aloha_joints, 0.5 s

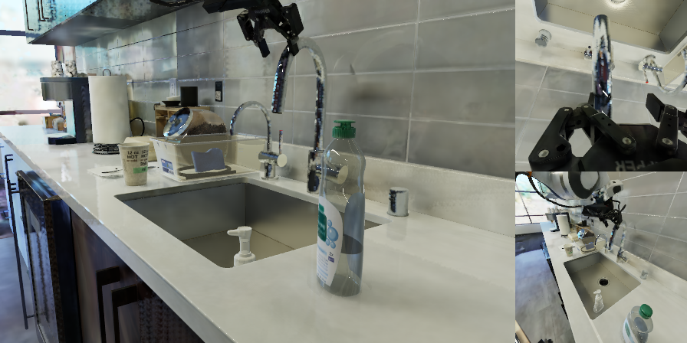R joints -6 -4 -5 -115 1 145 -2, 659 -130 509, 55 -9 -83, 17 99 0, 76. Camera -181 -563 431, 85 49 -19, 50 -86 0
[-0.110, -0.072, -0.088, -2.013, 0.011, 2.536, -0.043, 0.86]

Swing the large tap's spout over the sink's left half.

[-0.062, 0.014, 0.042, -1.913, -0.309, 2.493, 0.503, 0.85]
